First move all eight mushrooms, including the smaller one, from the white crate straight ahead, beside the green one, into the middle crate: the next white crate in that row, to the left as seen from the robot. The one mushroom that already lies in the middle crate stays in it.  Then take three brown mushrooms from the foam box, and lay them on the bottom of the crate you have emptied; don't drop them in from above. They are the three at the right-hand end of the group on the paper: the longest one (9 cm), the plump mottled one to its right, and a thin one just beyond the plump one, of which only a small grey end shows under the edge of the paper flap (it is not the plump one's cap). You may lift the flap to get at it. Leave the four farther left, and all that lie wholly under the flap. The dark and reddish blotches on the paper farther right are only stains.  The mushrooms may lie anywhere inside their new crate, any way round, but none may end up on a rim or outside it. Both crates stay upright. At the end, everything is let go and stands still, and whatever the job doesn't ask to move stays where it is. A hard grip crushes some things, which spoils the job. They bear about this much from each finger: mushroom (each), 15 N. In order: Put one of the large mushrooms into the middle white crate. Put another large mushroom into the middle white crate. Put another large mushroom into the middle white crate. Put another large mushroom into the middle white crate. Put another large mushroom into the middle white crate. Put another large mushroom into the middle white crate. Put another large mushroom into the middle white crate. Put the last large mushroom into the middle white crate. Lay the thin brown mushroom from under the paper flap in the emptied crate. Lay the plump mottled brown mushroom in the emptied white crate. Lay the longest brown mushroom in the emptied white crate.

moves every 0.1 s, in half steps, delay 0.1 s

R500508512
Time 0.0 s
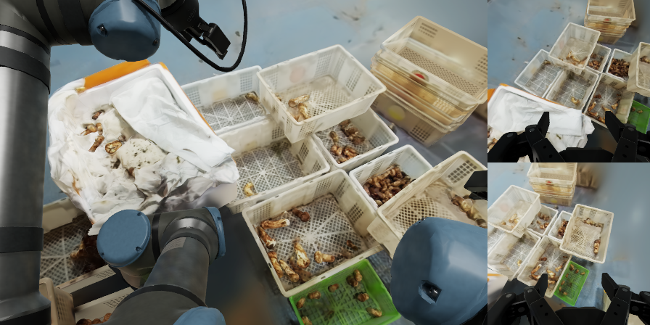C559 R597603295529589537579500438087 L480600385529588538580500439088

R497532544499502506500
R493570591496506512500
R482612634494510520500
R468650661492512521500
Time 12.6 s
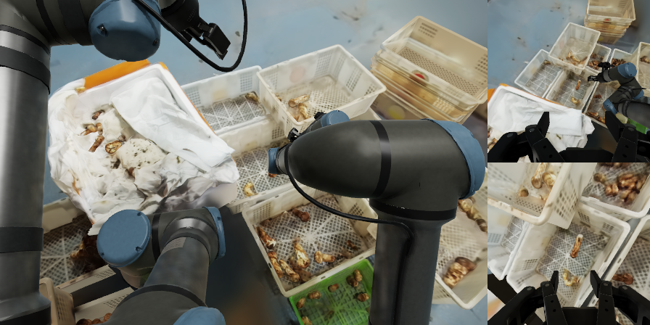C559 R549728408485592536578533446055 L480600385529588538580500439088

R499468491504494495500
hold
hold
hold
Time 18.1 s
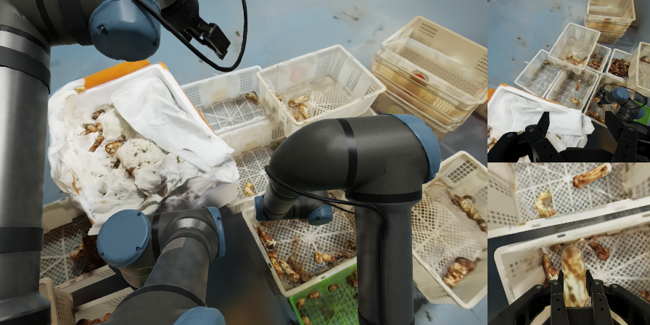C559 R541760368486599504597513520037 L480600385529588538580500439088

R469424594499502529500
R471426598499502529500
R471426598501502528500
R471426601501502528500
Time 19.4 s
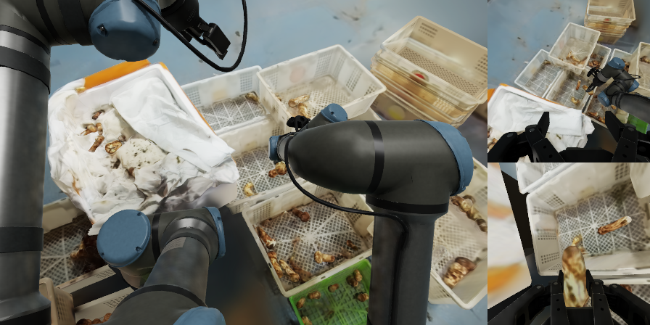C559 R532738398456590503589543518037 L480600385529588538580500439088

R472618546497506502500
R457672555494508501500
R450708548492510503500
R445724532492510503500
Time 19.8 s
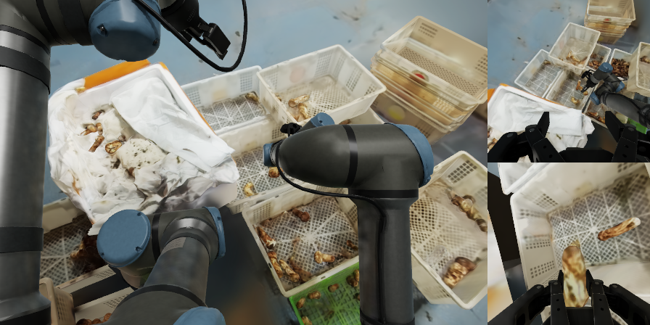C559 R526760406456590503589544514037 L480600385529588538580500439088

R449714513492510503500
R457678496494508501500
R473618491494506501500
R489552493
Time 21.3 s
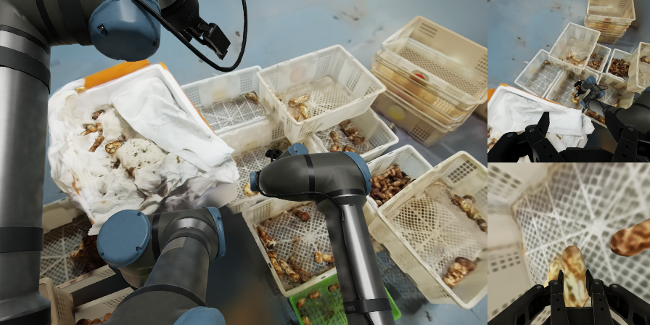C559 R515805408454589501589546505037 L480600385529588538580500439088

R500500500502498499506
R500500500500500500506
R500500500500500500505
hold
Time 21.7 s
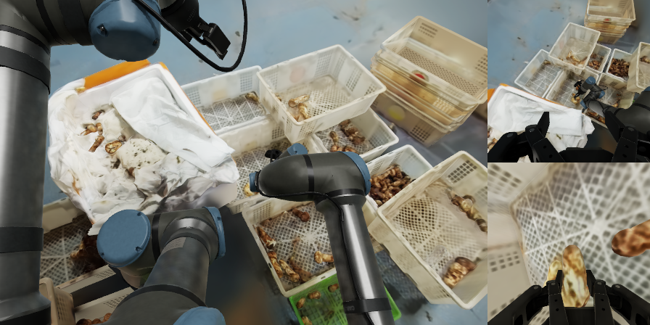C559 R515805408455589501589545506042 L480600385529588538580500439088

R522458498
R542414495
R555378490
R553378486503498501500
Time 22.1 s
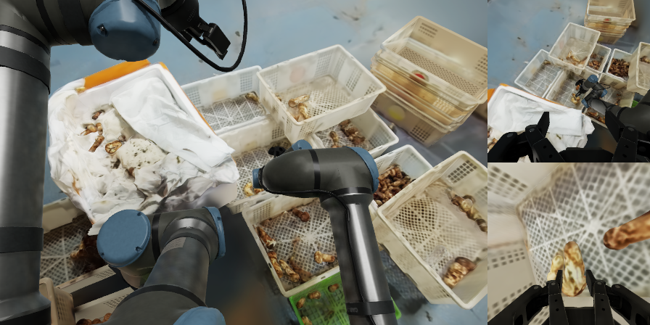C559 R520793407455589501589545506042 L480600385529588538580500439088

R548378475
R545378470503494501500
R536380459503494501500
R533382454503492501500
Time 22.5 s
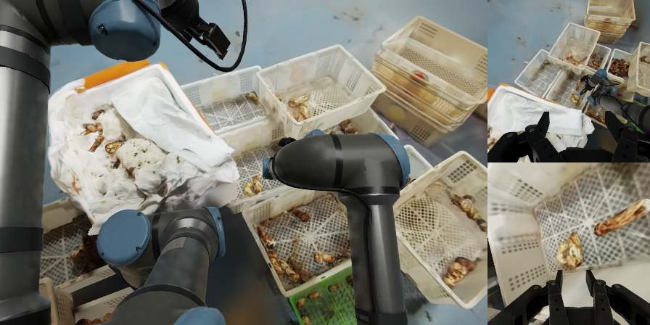C559 R529771401454589501589545509042 L480600385529588538580500439088

R522386441503494501500
R517388433506492501500
R505396421506490501500
R500400417507488500500
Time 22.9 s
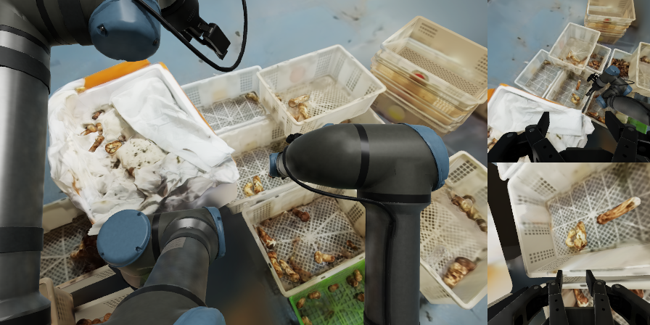C559 R532753390454589500588546514042 L480600385529588538580500439088

R492408408506488501500
R486414402507488500500
R488448439506492501500
R493478478
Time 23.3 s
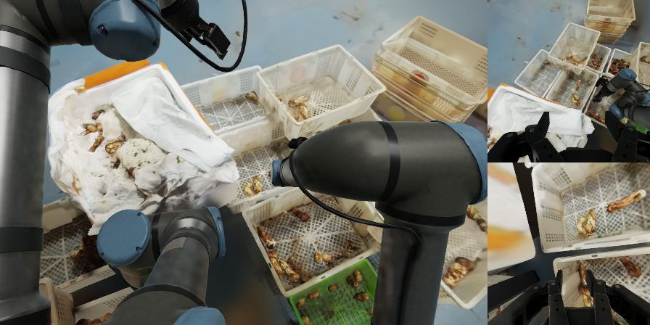C559 R531737374453588500586545522042 L480600385529588538580500439088

hold
hold
hold
R499518498500498500500
R495564489504490500500
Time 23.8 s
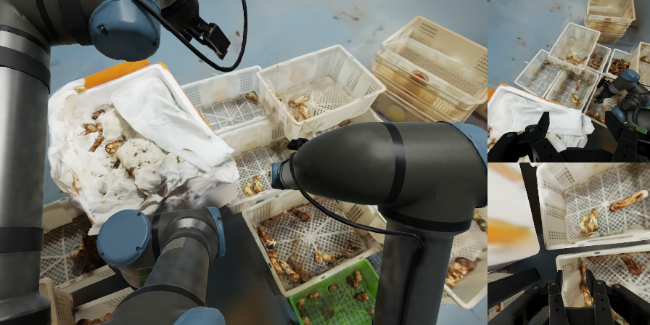C559 R530737372453588501586545523042 L480600385529588538580500439088

R490628473507480500500
R485680450513472502500
R484708425513466502500
R484708406515466502500
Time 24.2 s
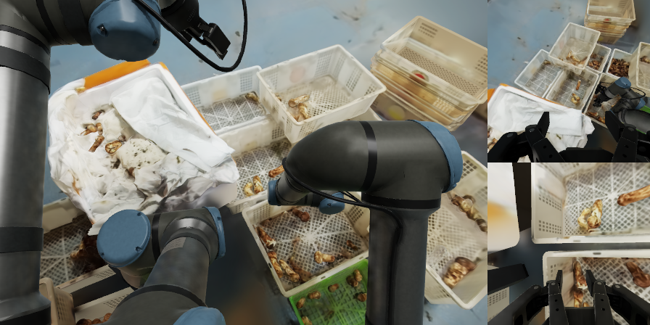C559 R528760367453588500582544537042 L480600385529588538580500439088

R485688396513468502500
R489648406510474501500
R493594432506482501500
R498542466503492501500
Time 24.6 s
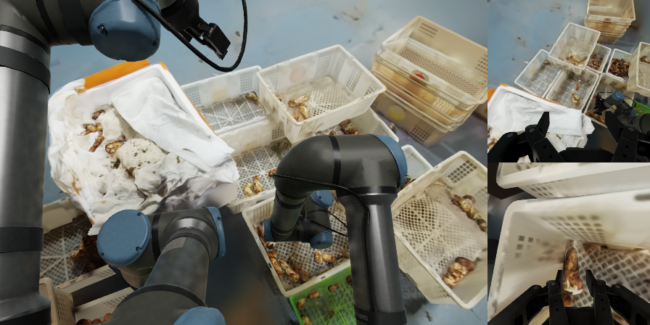C559 R526794348452588497572541556042 L480600385529588538580500439088

R499510491
hold
hold
hold
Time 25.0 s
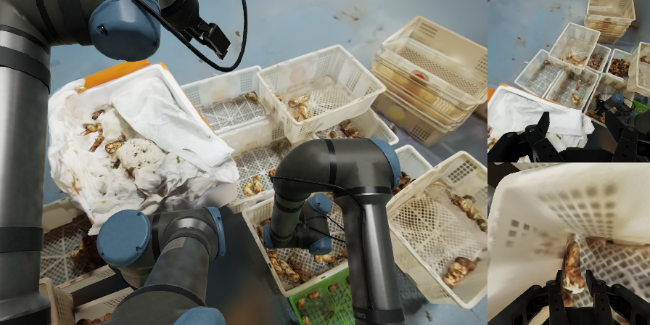C559 R526795347452588497572541557042 L480600385529588538580500439088

R493510500501498497500
R487520501
R481528500502498496500
R482528502503498498500
R488520500
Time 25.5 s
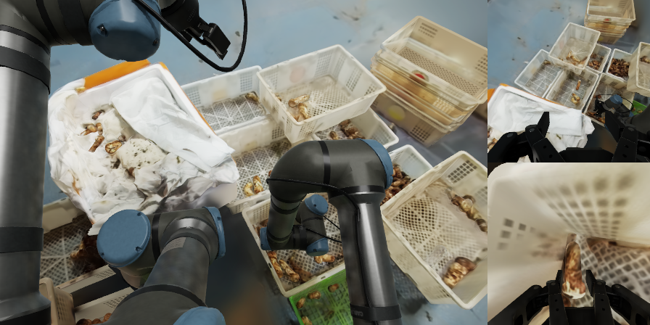C559 R524799347454589498572539558042 L480600385529588538580500439088

R488520500
R487522498
R484530501
R484530501502500499500
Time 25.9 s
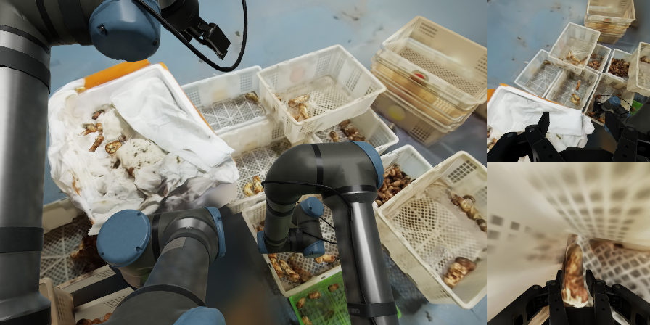C559 R521804347454589498571538559042 L480600385529588538580500439088

R488520500
R494508499
hold
R501500502500498500492
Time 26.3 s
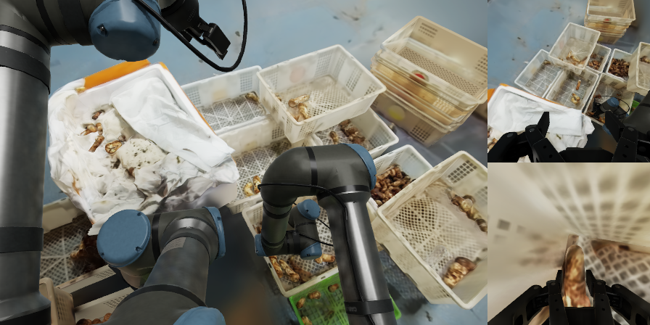C559 R519806347454589499572538559042 L480600385529588538580500439088

R501500502500500500492
R500500500500500500492
hold
R521456503502498499500
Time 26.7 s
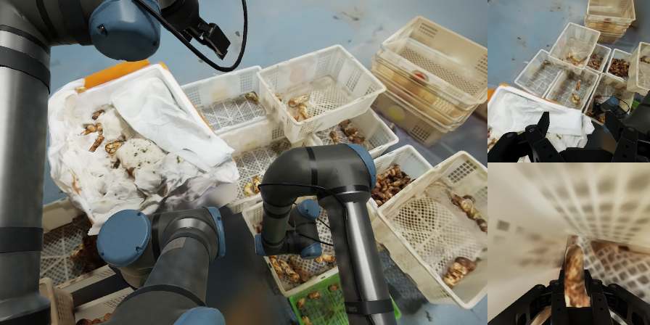C559 R520806347454589499572538559034 L480600385529588538580500439088

R540412508
R553378517503494498500
R547380523506492499500
R540380534508490497500
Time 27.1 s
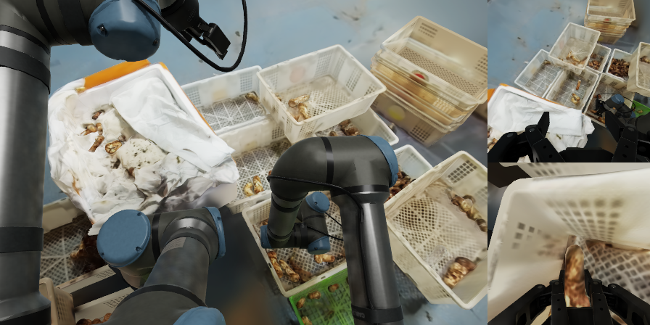C559 R527788349455589499570536562034 L480600385529588538580500439088

R537380541511488498500
R528382553514484496500
R524384558516482495500
R513388570517478494500
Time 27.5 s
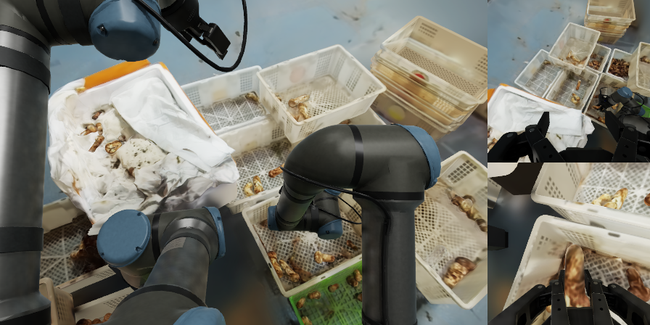C559 R532769356457590501565530570034 L480600385529588538580500439088

R509390575519476493500
R500396587521472492500
R494400589521472492500
R495438560514482496500
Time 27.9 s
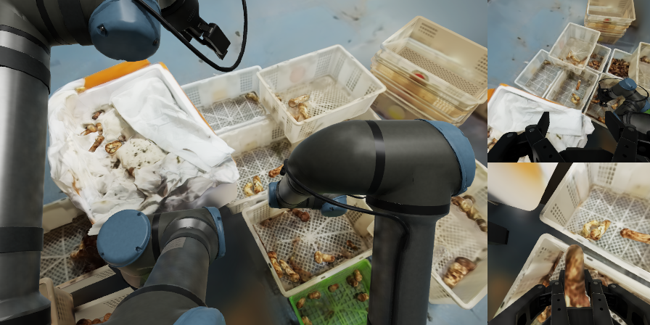C559 R534749370461592506554518582034 L480600385529588538580500439088

R497474525506492499500
hold
hold
hold
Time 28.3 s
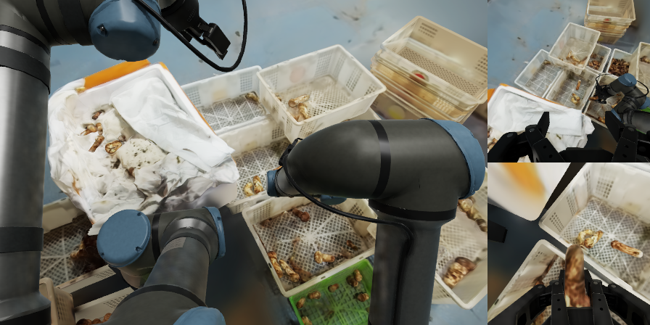C559 R533744376461592507550514586034 L480600385529588538580500439088

hold
R500506507502500499500
R501518532505496497500
R505536568509488492500
R505556603514482489500
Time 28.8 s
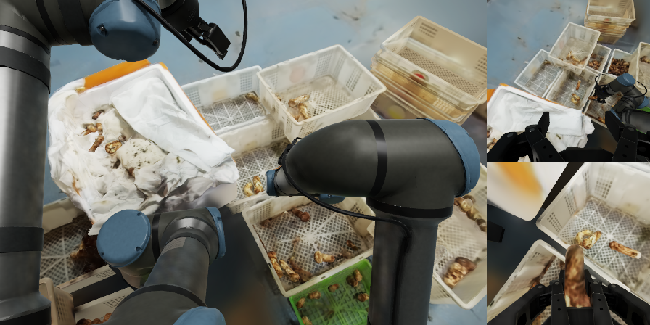C559 R534747381463592509548510587034 L480600385529588538580500439088

R504576624518478484500
R504592639522474482500
R505602648522470479500
R503610649522468479500
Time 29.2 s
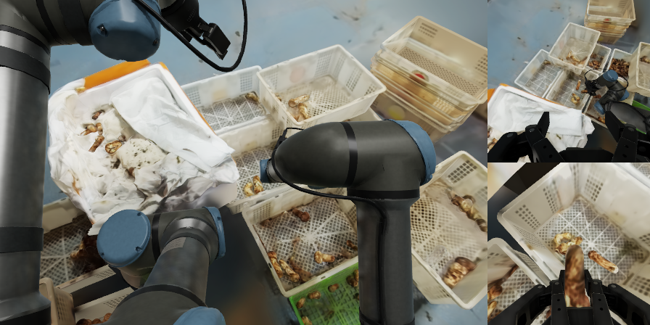C559 R535762406472595516533494594034 L480600385529588538580500439088

R502616643521470477500
R499616630520470476500
R498612614520472476500
R496602596518472477500
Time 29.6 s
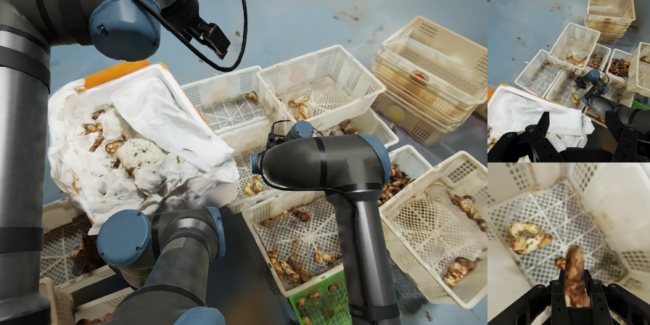C559 R535781429481595523515479597034 L480600385529588538580500439088

R498590577516476481500
R498574560513480483500
R499558540509486488500
R499536524506492491500
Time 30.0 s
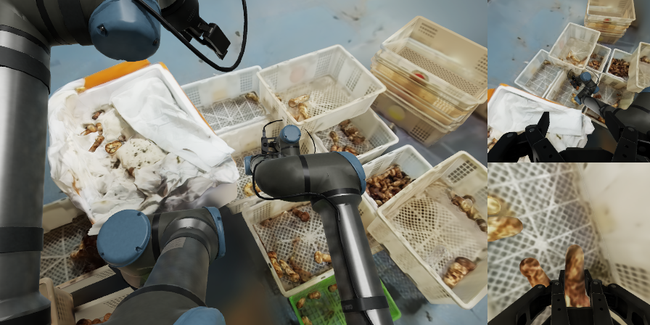C559 R534797444489594531496468595034 L480600385529588538580500439088

R501516509
hold
hold
hold
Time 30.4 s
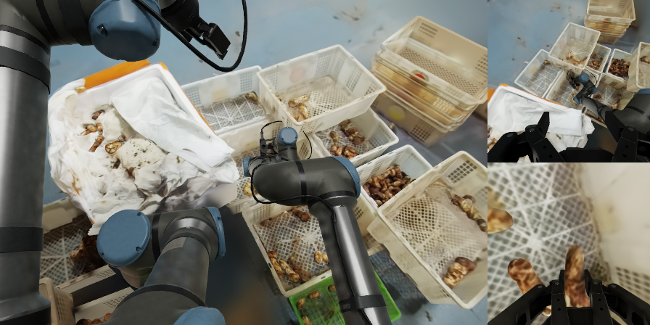C559 R534799445490594532494467594034 L480600385529588538580500439088

hold
R498510504
R497522507
R496532509
R497526507
R498514504
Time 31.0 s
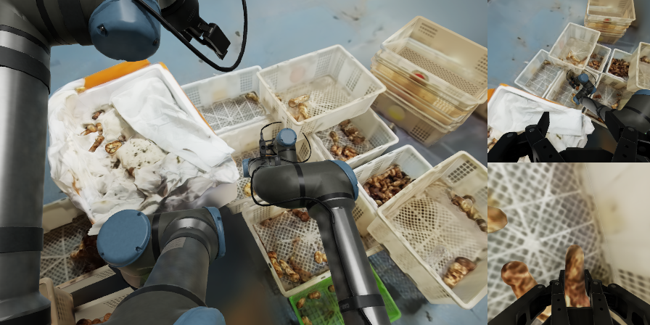C559 R534803446490594533494467594034 L480600385529588538580500439088

hold
R500500500498500501511
R500500500498500501511
R500500500500500500510
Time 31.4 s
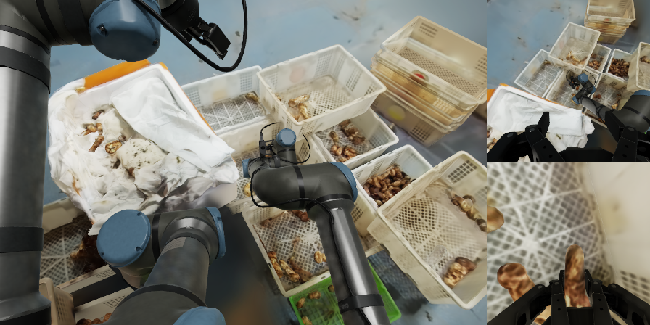C559 R533804447490594532494467594045 L480600385529588538580500439088

hold
R508462479
R511420458498504501500
R521390440499508503500
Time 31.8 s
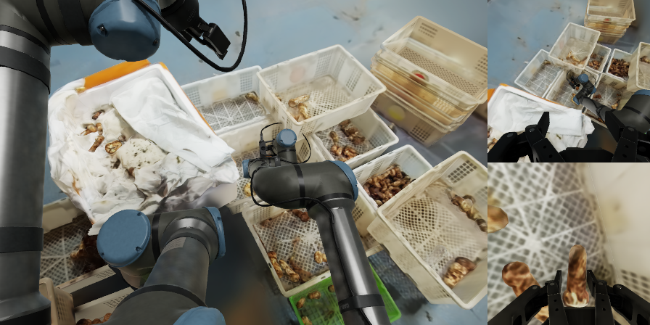C559 R535799442490594532495468595045 L480600385529588538580500439088

R525392438499514503500
R528402428498516504494
R529404425497518502494
R532408423497518502494
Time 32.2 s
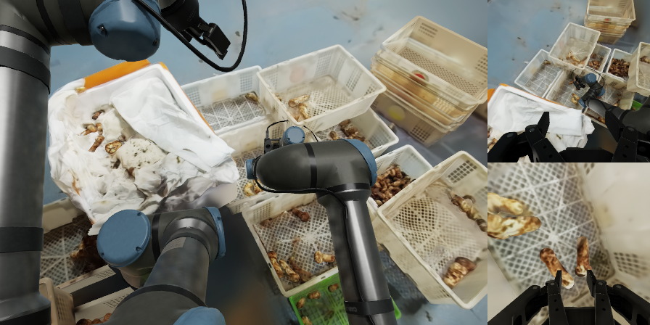C559 R539781429491595531504470595039 L480600385529588538580500439088

R531408422497518502500
R532410419498520504500
R533414416498520504500
R534416415498522504500
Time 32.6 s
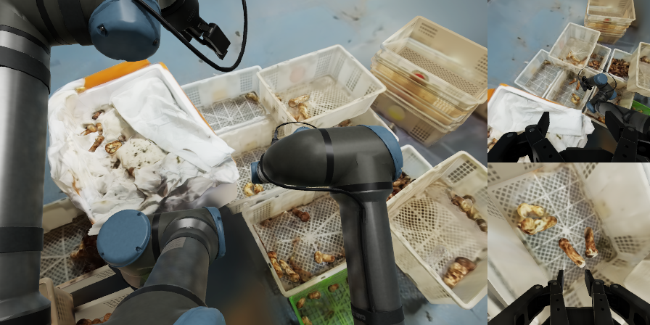C559 R545765414493595529517472595038 L480600385529588538580500439088

R534418415497522502500
R533418413497524502500
R535418412498524504500
R523446446499514503500
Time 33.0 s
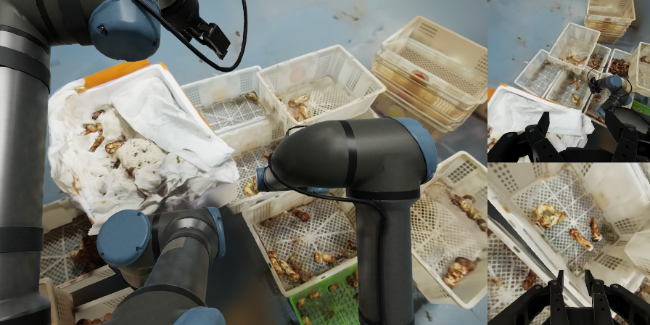C559 R551753399496596528529475592038 L480600385529588538580500439088

R511476479
hold
hold
hold
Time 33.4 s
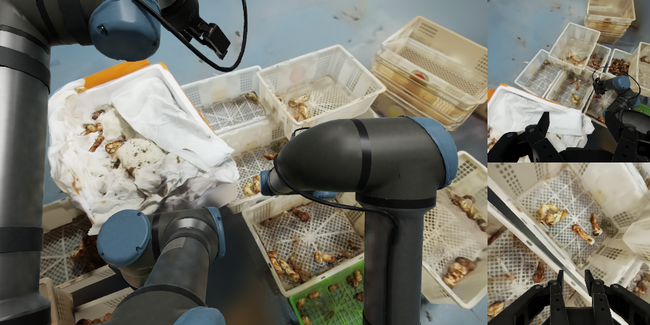C559 R553748394496596528533475591038 L480600385529588538580500439088

R541536482492510495500
R636624423472534485500
R744722332447562472500
R686668360458548479500
R685670317455548476500
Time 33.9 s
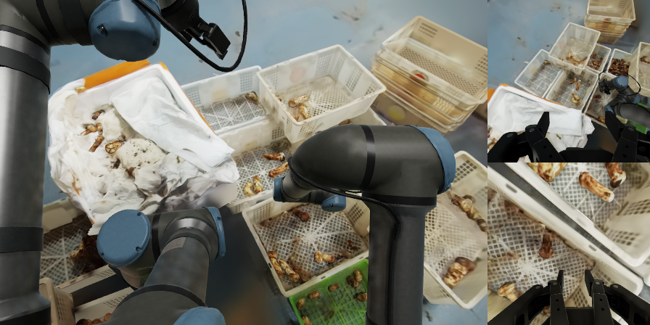C559 R579772377511599507552488585038 L480600385529588538580500439088

R669660291454546475500
R644638319461540479500
R572572389478522488500
R525524461492508495500
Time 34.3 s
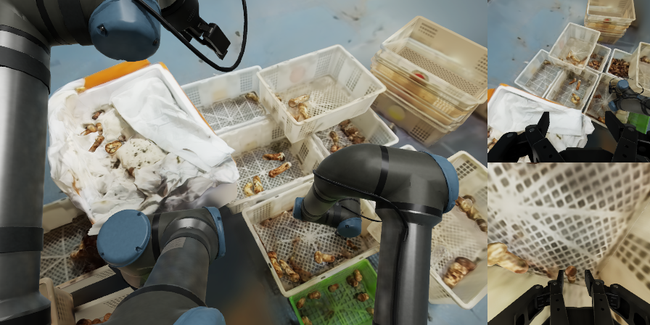C559 R607798345522595478571499570038 L480600385529588538580500439088

R519518470493506497500
hold
hold
hold
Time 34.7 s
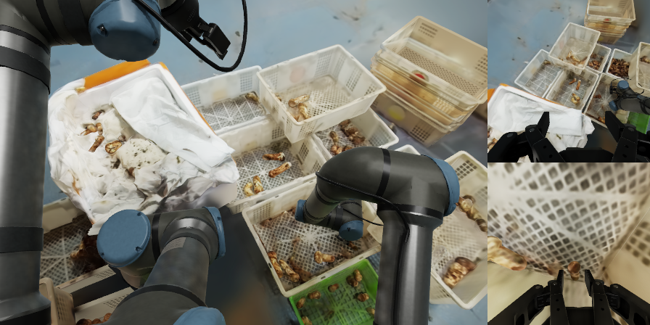C559 R609801341523594475573500568038 L480600385529588538580500439088

hold
R505510497500494500500
R507520493500488500500
R507522493500488500500
R507522493500494500500
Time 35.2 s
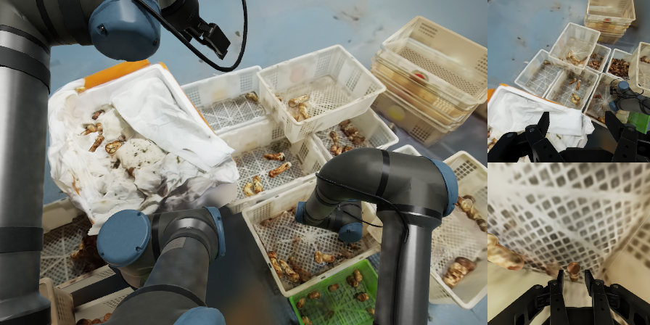C559 R610803341524594476569500572038 L480600385529588538580500439088

R507526493
R508532490500498500500
R506526491
R504514495
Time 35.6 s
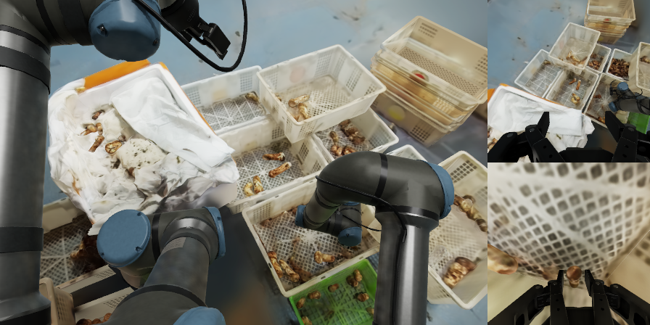C559 R611808339524594477568500573038 L480600385529588538580500439088

R502504499
R500500500500498500484
R499500498500500500484
R499502498500500500485
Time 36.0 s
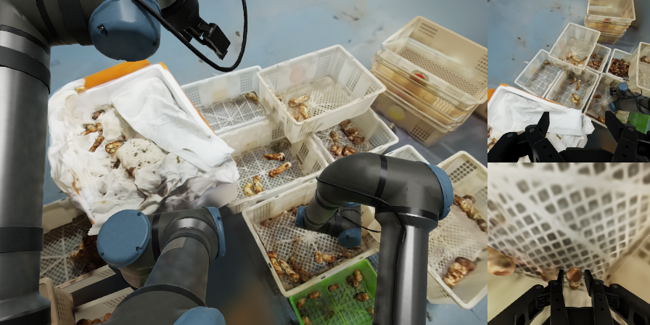C559 R611808339525594477568500573030 L480600385529588538580500439088

hold
R483462518501494502500
R465424538501490502500
R448396556504484502500
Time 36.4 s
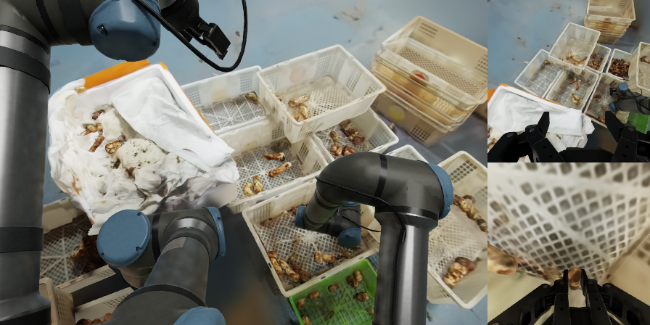C559 R610805341525594477567500574022 L480600385529588538580500439088

R445402560505484504500
R443404564505482504500
R444406565505482504500
R441406565505480504500
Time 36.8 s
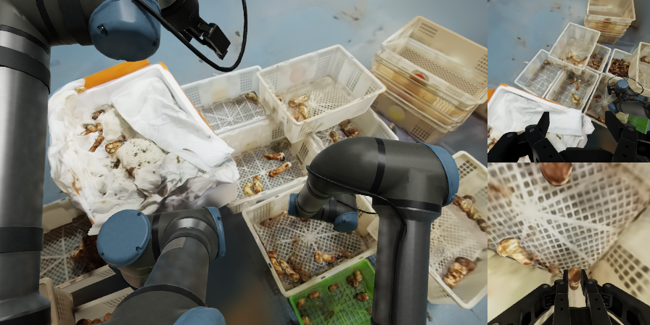C559 R598785353525595483557500582022 L480600385529588538580500439088

R441408565506478506500
R440408566505478504500
R440408566507478503500
R440408566506480501500
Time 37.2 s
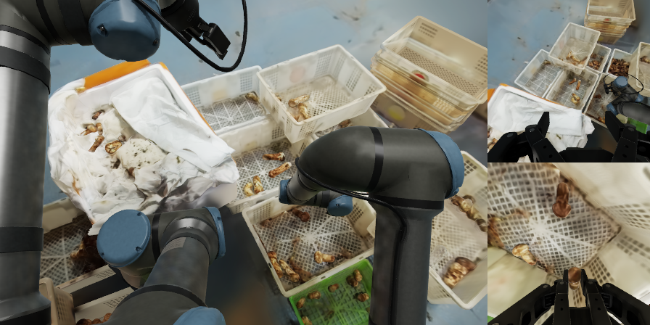C559 R589770363524596489547499588022 L480600385529588538580500439088

R440410566507478503500
R439410569506478501500
R440410570507478503500
R439410569506478501500
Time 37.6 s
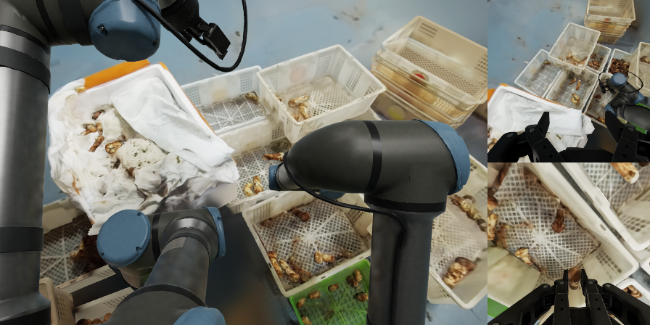C559 R578754375524597495534496594022 L480600385529588538580500439088

R439410569507478503500
R437408570507478500500
R438410571507478500500
R461442543504486500500
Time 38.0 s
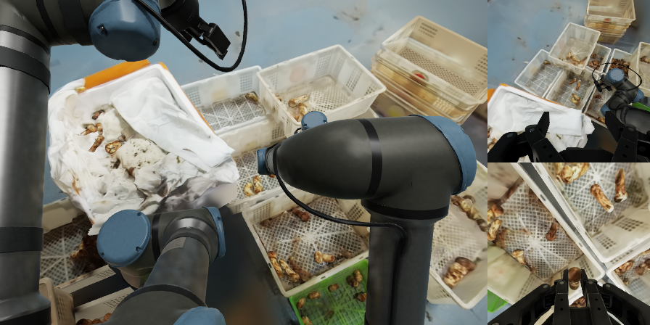C559 R567738388523597502521493598022 L480600385529588538580500439088

R484474519503494501500
hold
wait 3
R500508512
R498534539504498502500
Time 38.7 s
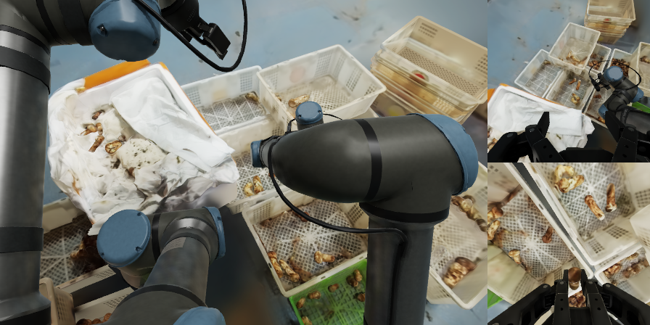C559 R563733392523597505517491598022 L480600385529588538580500439088

R496572578509496506500
R498612610511496510500
R498646626515494512500
R502672628516494511500
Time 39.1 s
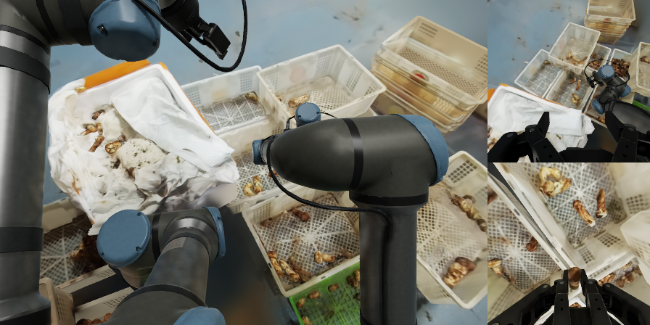C559 R563747407518598511515486598022 L480600385529588538580500439088

R505688614519492512500
R510692595518492510500
R511684571518492510500
R512662549514494508500
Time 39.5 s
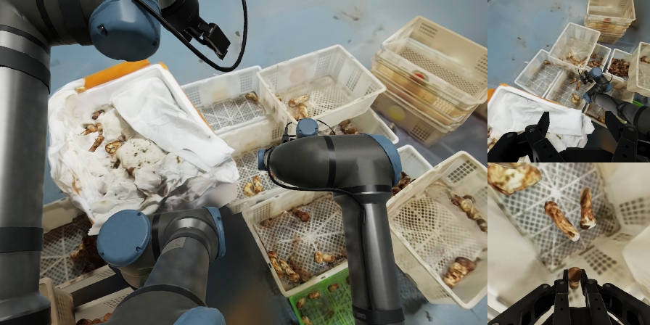C559 R564784429510596525511474596022 L480600385529588538580500439088

R511626529511496507500
R506582513508496505500
R502538503
R500512500
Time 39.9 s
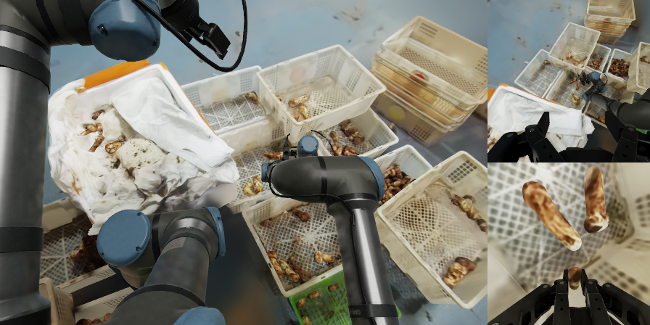C559 R565801433506595531510469595022 L480600385529588538580500439088

hold
hold
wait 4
R501512502
R501522506
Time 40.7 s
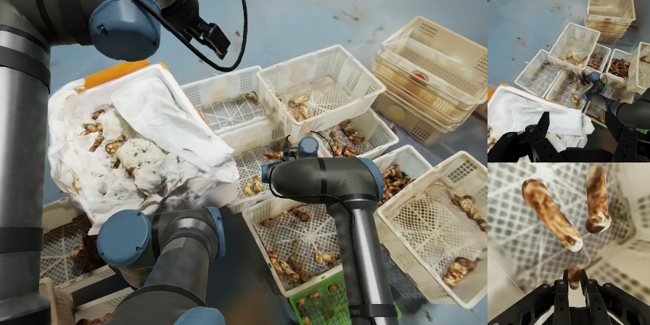C559 R565801433506595531510469595022 L480600385529588538580500439088

R502530511
R503524508
R502514503
R500504500
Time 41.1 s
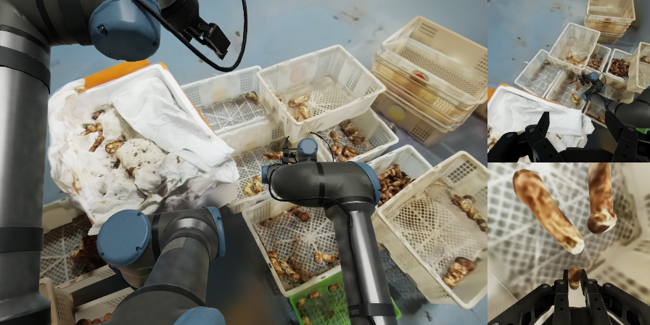C559 R566806435506595531510469595022 L480600385529588538580500439088

R499500498499500498511
R499500498500500500511
R498498501500500500511
R498498501
